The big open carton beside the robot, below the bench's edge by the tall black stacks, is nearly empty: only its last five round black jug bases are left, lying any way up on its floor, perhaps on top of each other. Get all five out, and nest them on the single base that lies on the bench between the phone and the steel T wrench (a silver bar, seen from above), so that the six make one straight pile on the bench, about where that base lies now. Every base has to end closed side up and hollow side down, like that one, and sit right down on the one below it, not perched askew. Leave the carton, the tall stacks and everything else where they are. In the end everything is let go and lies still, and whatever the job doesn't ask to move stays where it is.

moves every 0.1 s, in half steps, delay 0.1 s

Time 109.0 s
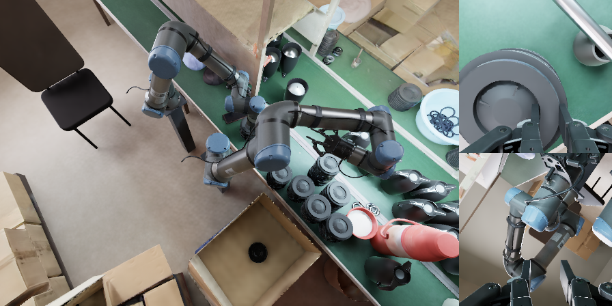C570 R578726352421519558460556428032 L526817396500600503504503400021

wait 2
L500500500500500500514
L500500500500500500509
L500498500500500500509
hold
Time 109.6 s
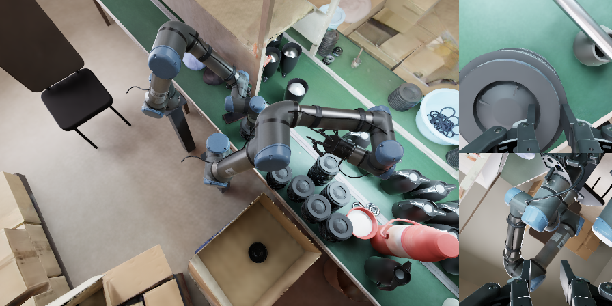C570 R578726352421519558460556428032 L526817396500600503504503400030

hold
L503496499
L503486499
L500478500
L500456500
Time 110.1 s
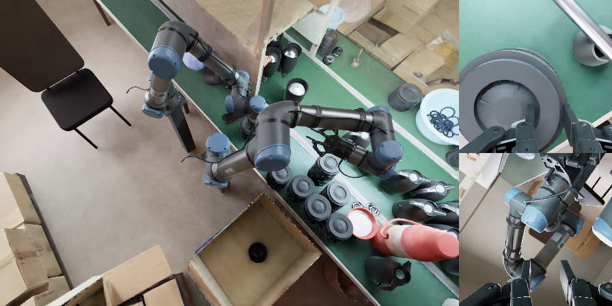C570 R578726352421519558460556428032 L526815396500600503504503400030

L500438500
L503428499
L500432500
L500460500
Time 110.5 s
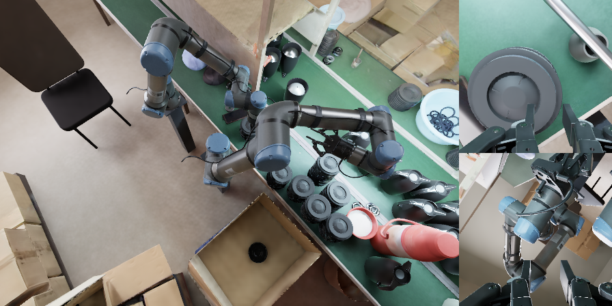C570 R578726352421519558460556428032 L526804396500600503504503400030

L500482500
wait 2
R501502496
R500512486498500496500
R500526468495502494500
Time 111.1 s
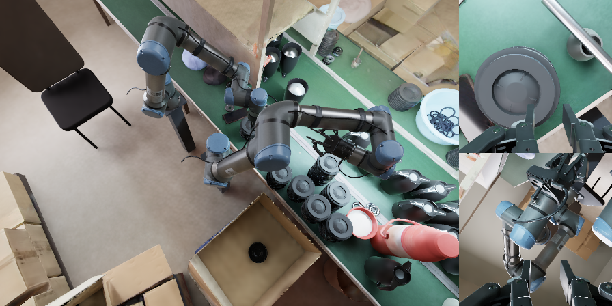C570 R578726351421519558460556428032 L526802396500600503504503400030

R500544451491506489500
R499554434487508487500
R499568420485510483500
R497576406481512482500
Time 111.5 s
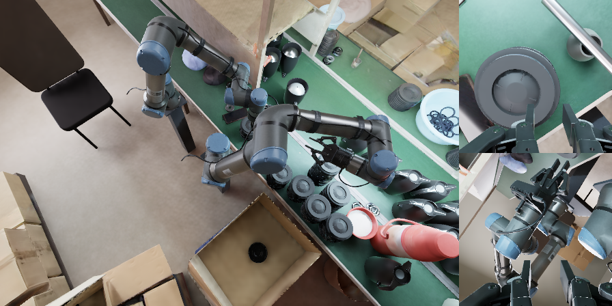C570 R578736341425530560462554425032 L526802396500600503504503400030

R493586393476516479500
R491592382473518476500
R489598371468522476500
R486600362465524476500
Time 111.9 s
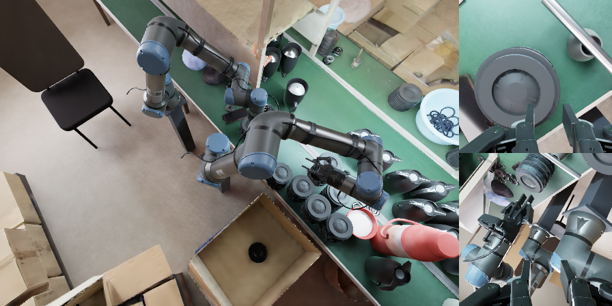C570 R577753320438549561461547421032 L526802396500600503504503400030

R480598353463528477500
R474596347460528477500
R466592341459532479500
R460586339456534479500
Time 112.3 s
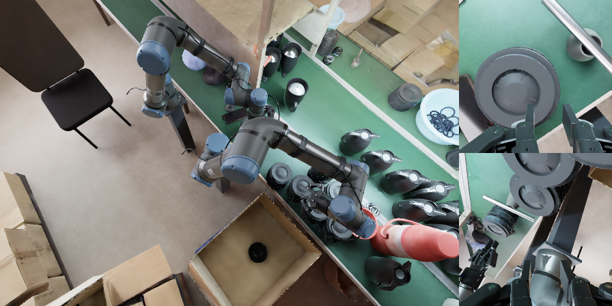C570 R573771293457571555452533419032 L526802396500600503504503400030

R451578338456538479500
R443568339455538481500
R433560343455540484500
R428550351457540485500
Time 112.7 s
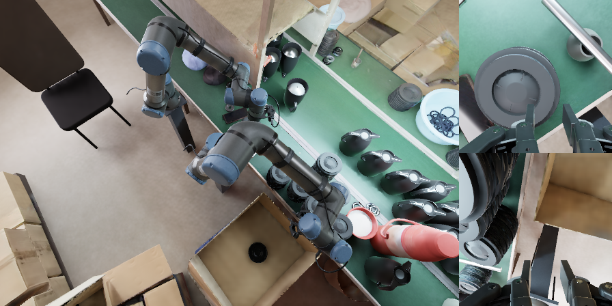C570 R563785264478589540436518425032 L526802396500600503504503400030

R422540359459540486500
R418530368462538488500
R417522380462538491500
R420516394467536492500
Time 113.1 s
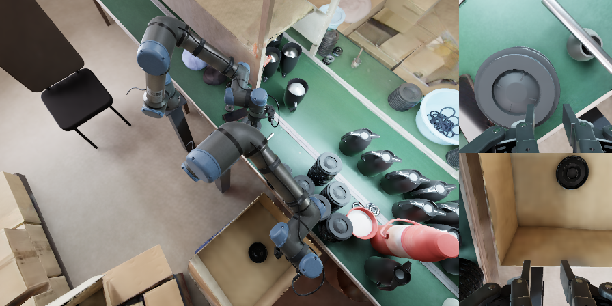C570 R549792239492598520420506440032 L526802396500600503504503400030

R423508411470532491500
R430504425476526493500
R440500442479522495500
R456500458485516497500
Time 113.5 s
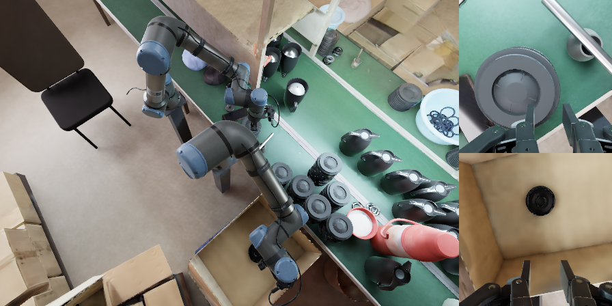C570 R536793225499600505411501454032 L526802396500600503504503400030

R473498476489510498500
R488498489496504499500
R497496498
R498496499
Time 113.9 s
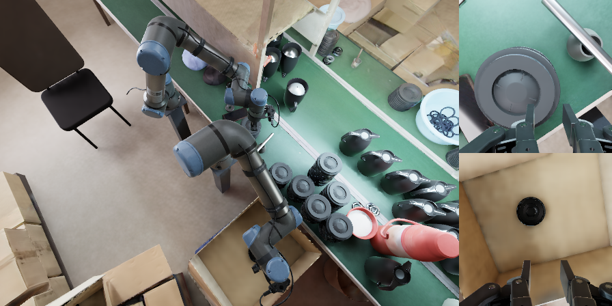C570 R533793222500600500409500458032 L526802396500600503504503400030

R499496497
R499496497
R499496497
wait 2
R503510495
R511540481
R520588463501502498500
R525640449
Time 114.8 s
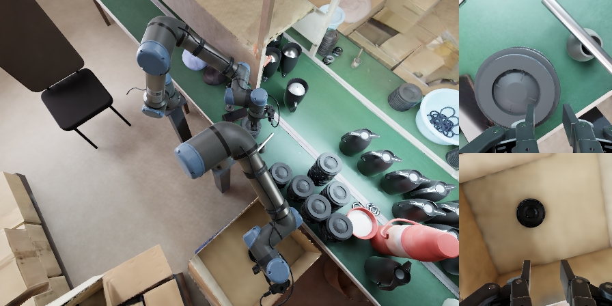C570 R535799219500600500409500458032 L526802396500600503504503400030

R526684445501504498500
R521720449501504498500
R511746459501506498500
R499766477
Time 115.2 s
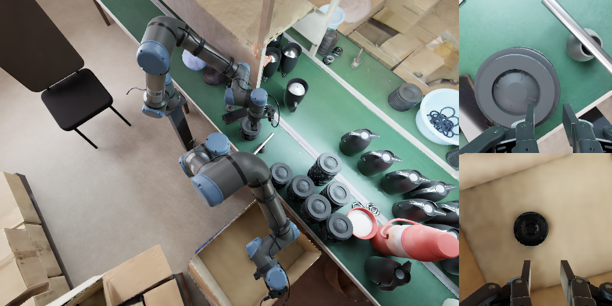C570 R538836209501600501408501461032 L526802396500600503504503400030

R485772497501506498500
R472766520
R461750536502506497500
R457722548
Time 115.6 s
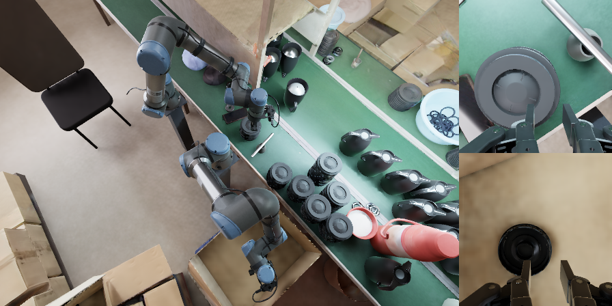C570 R535884211502600501407502463032 L526802396500600503504503400030

R455684552
R463638547500502500500
R475586533
R489540516
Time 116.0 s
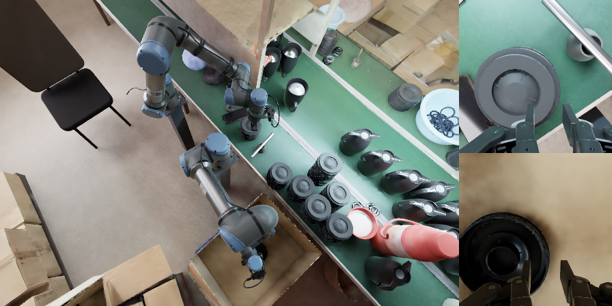C570 R528911219503600501406503465032 L526802396500600503504503400030

R495512507
R498504503
R498502503
R498504503
R498502503
hold
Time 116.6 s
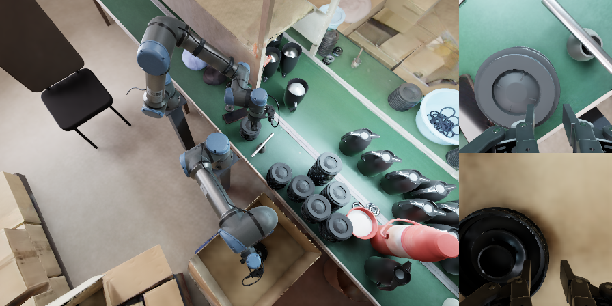C570 R527912219503600501406503465032 L526802396500600503504503400030

hold
hold
hold
R500502500500500500487
R500504500500500500487
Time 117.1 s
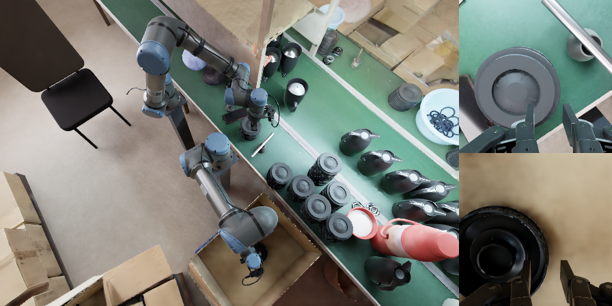C570 R527912219503600501406503465031 L526802396500600503504503400030

R500506500500500500488
R500506500
R501506498
R501506498
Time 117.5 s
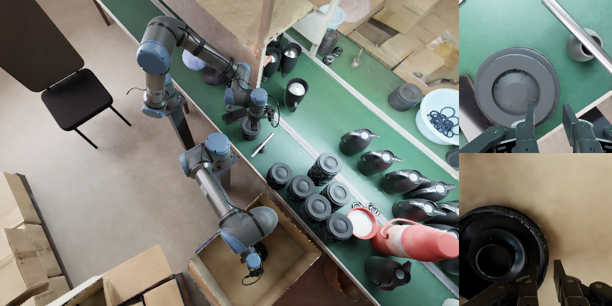C570 R527913220503600501406503465018 L526802396500600503504503400030

R501506498
R500506500
R500506500
R500506500
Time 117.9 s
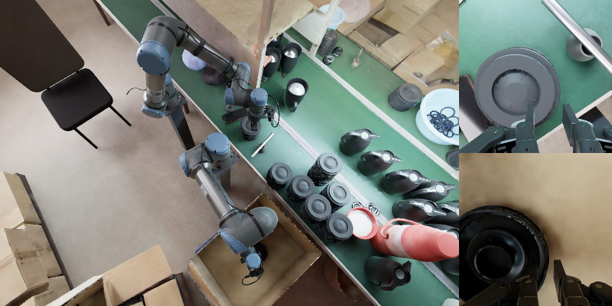C570 R527914220503600501406503465018 L526802396500600503504503400030

R500506500
R501506498
R501506498
R501504498
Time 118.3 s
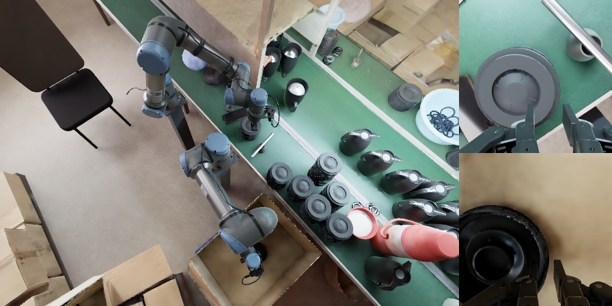C570 R527915220503600501406503465018 L526802396500600503504503400030

R500504500
R501506498
R501508498
R501506498
